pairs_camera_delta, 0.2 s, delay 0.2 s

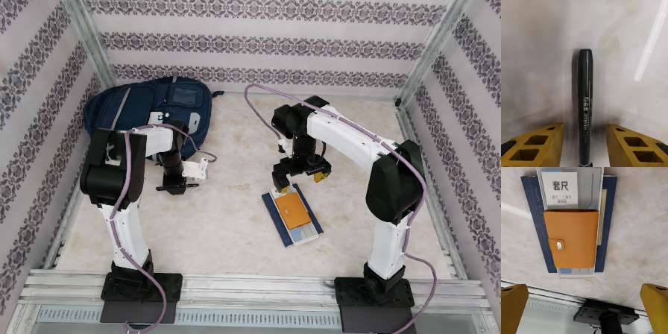R 139 48 857, 5 70 71, 93 -29 22, 92. L -230 60 989, -3 57 82, 11 82 -57, 31. Camera 870, 3 -56 -83

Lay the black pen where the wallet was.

R: position x=+0 y=+0 z=+0 grip=+1 | L: position x=+0 y=+0 z=+0 rotation rx=+0.1 ry=-0.4 rz=-0.7 grip=-31
